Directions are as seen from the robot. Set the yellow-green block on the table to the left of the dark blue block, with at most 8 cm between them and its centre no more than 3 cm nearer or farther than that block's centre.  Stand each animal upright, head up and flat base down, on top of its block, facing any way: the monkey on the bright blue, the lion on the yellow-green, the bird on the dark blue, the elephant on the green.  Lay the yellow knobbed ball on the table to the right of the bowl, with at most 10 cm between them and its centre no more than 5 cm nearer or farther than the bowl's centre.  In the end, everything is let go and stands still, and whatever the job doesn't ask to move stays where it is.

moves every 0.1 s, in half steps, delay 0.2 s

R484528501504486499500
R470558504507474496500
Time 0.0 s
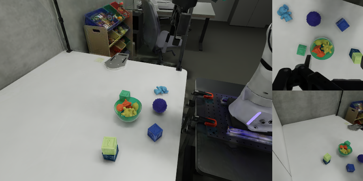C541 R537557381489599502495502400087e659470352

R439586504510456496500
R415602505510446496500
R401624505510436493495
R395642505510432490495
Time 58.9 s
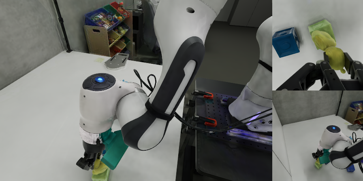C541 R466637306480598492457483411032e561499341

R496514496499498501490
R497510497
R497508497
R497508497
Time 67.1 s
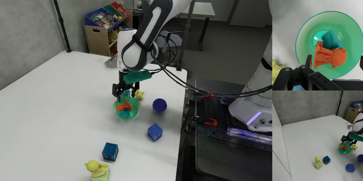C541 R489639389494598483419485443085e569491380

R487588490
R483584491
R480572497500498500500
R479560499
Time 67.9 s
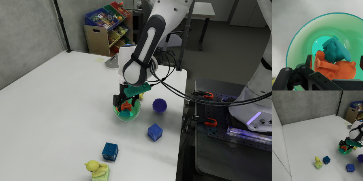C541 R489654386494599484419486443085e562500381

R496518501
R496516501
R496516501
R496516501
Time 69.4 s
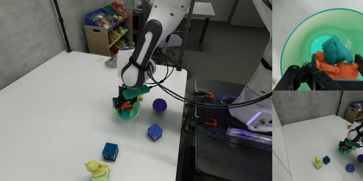C541 R488657386494599484419486443070e561503381

R504498499499500499460
R504498499
hold
hold
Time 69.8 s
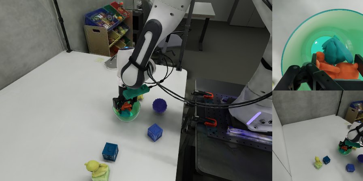C541 R488657386495598483419486442069e561503381

hold
R508484497499502499490
R514472494497504497490
R520454492497506497490
R521436490499506499490
R525414489499506499490
R530398487
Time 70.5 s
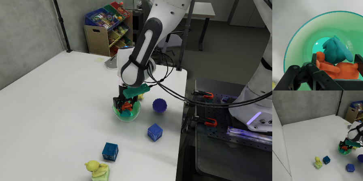C541 R489655386496598483419487443069e562500381

R533396487
R535398487500506500490
R527428490501504501490
R517456494503500503490
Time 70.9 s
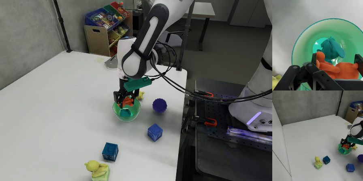C541 R491643385496598482419486442069e568493379

R513478496
R509490494
R507494496
R503492497
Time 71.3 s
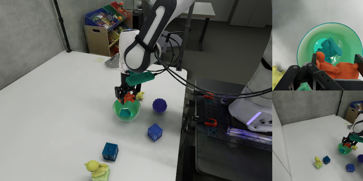C541 R493638384496598483420487442069e571488377

R501490499
R500490497
R500490497
R500492497
R500494500
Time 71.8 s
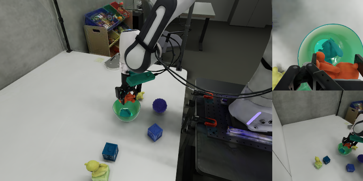C541 R494638384496598483420487442069e572488377

hold
hold
hold
hold
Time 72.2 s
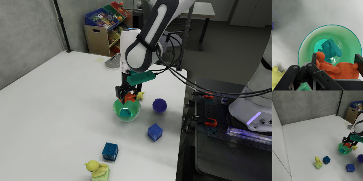C541 R494637384495598483420486442069e572487377

hold
hold
R503492477504486504490
R507482453510472510490
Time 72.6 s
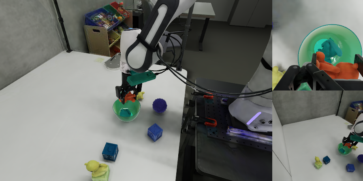C541 R494637384495598483420486442069e573487376

R522474414516454513490
R536468386518442513490
R551472362523434511490
R558478349524430510490
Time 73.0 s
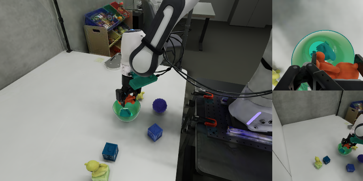C541 R494635375492599488431486429069e574484372

R568504350524428507490
R575528357524430504490
R561546372524434504490
R544556380524436504490
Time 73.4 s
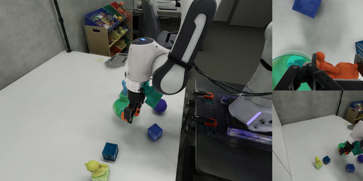C541 R503635349491599495462492408069e576481359

R526564393523440506490
R513574400523444506490
R506582424518456504490
R496586445517466503490
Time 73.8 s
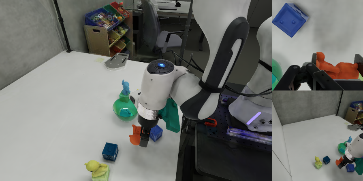C541 R511641332489599501489500401069e576483346

R485586473513478501490
R476586493510486504490
R469582508507494504490
R467578515507500504490
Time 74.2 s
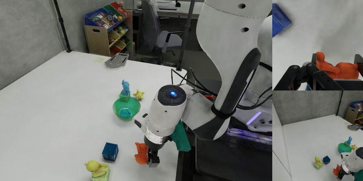C541 R516652320489599505507506400069e571491333

R469564514506502503490
R470552513504502504490
R472538508
R473532510
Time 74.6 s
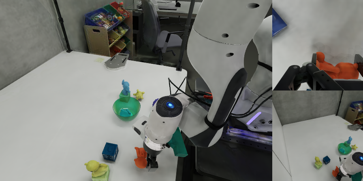C541 R515661321489599506506506400069e567498330

R482522513507496501490
R489516514507494499490
R489512514507494499519
R487510513507494499519
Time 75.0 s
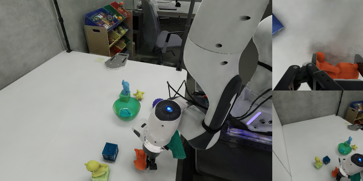C541 R515663321489599505505506400069e565500329

R487510513507494499519
R487510513507494499512
R487510513507494499500
R487510513507494499500
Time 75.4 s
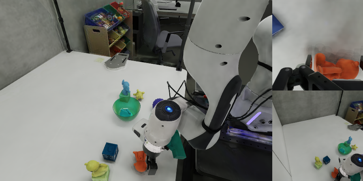C541 R515664322489599505505506400087e565501329

R487510513507494499500
R490508510507494499500
R494506506506496500500
R499504501
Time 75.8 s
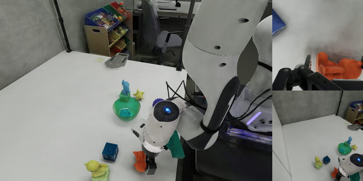C541 R514665323489599507507508401087e565501328

hold
hold
hold
hold
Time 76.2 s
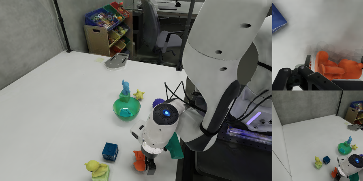C541 R513665323489599509509510401087e565502326

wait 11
R507474499499498499500
R514452497500496497500
R517434497500498497500
R521422496500502497500
R507426490500514500500
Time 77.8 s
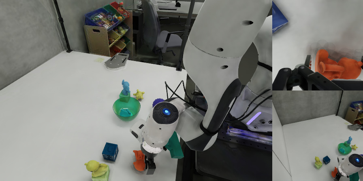C541 R513662323489599509508510401087e567499327

R494436486501524501500
R497460486507540501500
R507482490511548500500
R504494487517562503500
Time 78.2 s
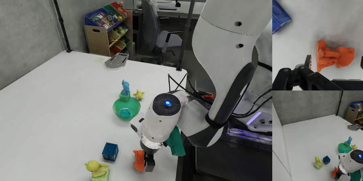C541 R512653322489599510497510401087e572493327

R499498484521570504500
R486498480524578510494
R477500477525580514494
R472506480527582518494
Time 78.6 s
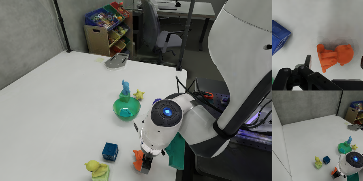C541 R514651320493598520469517406087e578492320

R468510482528582523500
R466512483531580526500
R465512484531578528500
R463512483532578533500
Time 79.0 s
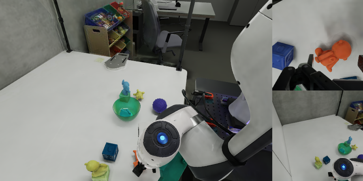C541 R513649315498594534428523435080e585497307

R462512484534576534500
R462512484531568534494
R462512487531560534494
R465512490525548528495
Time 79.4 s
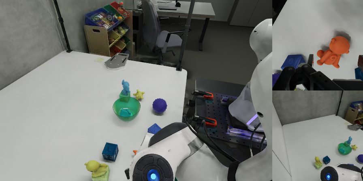C541 R511649312502588547406517472078e590505298

R469512494523538526500
R470508498516520516500
R475504503511506509500
R479502504507500504500
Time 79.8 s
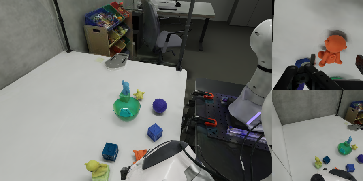C541 R509650310503584555401508493074e592512292

R483500506506500503500
R484500504
R487502504
R489504503
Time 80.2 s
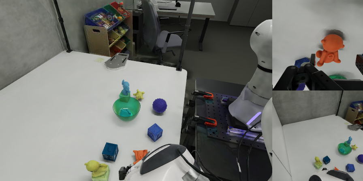C541 R508650311502583556400506495074e592514291

R489504503
R489504503
R490502501
R494502500
hold
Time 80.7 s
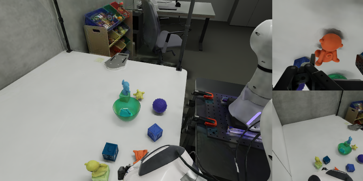C541 R507650311502582557400506495074e592515291

hold
hold
hold
hold
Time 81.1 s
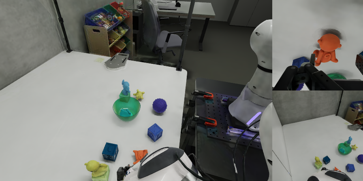C541 R506650311501581558400506495074e592517290

R504520516
R506542531496498499500
R507558544
R504570550493498499500
R503572542493498499500
R501568535492498497500
R499556524490496499500
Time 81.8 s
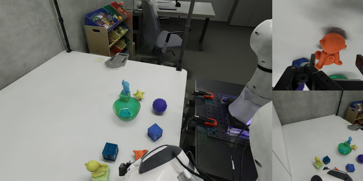C541 R507657318502580560400506496074e590520290

R497548514490496499500
R496538504490494499500
R497532500490494499500
R496520493490496499500
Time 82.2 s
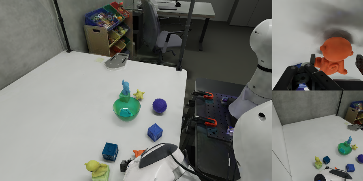C541 R507663323502580560400506496074e588524290

R496510490492496497500
R496508490492496497488
R496508490492496497488
R497508492492496497491
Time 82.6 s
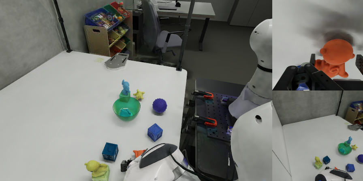C541 R507664322502580560400505496071e588525290

R499508493492496497500
R499508493492496497500
R499508493492498497500
R500506494494498497500
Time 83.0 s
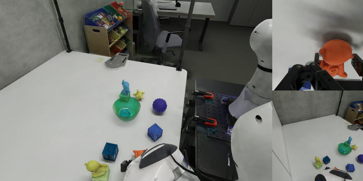C541 R507664322501580559400506495061e587525290

R501502496
R503498494
R503496494
R503496497500500500460
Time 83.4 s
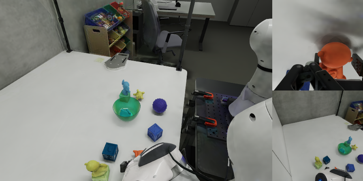C541 R507665322502582558400506494061e586524291

R503498500500500500460
R503500503500500500460
R503500506500502500460
R503502506500500500460
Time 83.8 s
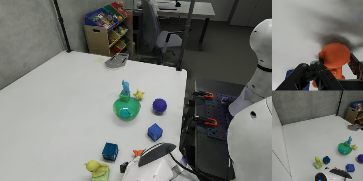C541 R507664321502582557400506494047e586524291

R503500506500500500460
R503500506500500500460
R504500504
R503500503
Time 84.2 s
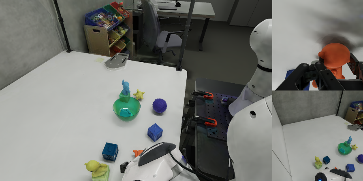C541 R507664321502582557400506494047e586524291

hold
hold
R503486503503498497490
R506470506504496496490
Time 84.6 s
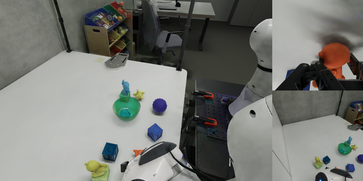C541 R507664321502582557400506494047e586523291

R506450506
R503428503
R500412503
R501404501
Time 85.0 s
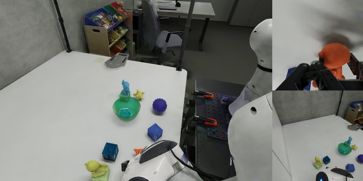C541 R508663322502583556401508493047e586521291

R503426497504502501490
R501454496503504503490
R501472499504502501490
R500482503507502501490
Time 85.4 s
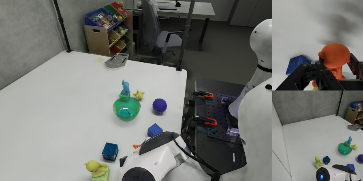C541 R507654321502584555400507493047e588515293

R500486503507502501490
R499484501507502501490
R497484500507502501490
R497484500507502501490
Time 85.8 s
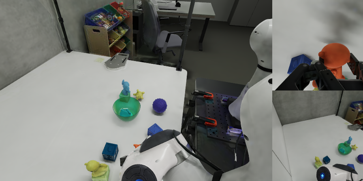C541 R507653321503584555400507494047e589513293

R497486500507502501490
R496488499506500503490
R494494497
R494498500
R496502501
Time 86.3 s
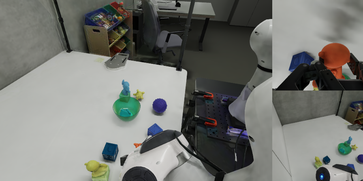C541 R508651321502583556400507494047e590513293

R494502503
R496504501
R496504501
R499504501
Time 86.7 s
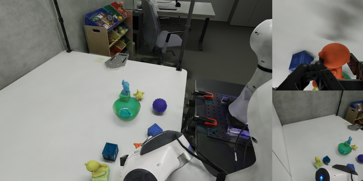C541 R507650321502582557400506494047e591513293

R499504501
R499504501
R497504500
hold
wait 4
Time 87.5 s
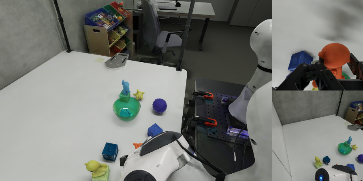C541 R507651321502582557400506494047e590513292

R501492501500490489490
R501482501501478476490
R508478511503462460490
R515474518502454448490
R527472524500448435490
R532468527499444428490
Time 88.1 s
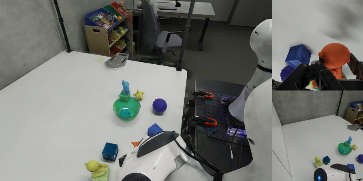C541 R506649323503579561403516483047e589513293

R534466526495444424490
R534466526493444422490
R535466524490444419490
R537466526489444418490
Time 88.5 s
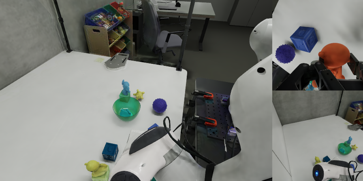C541 R510645330513574566425551458047e584510298

R537466526488444417490
R537466526486446418490
R537468526485448417490
R537468526483450415490
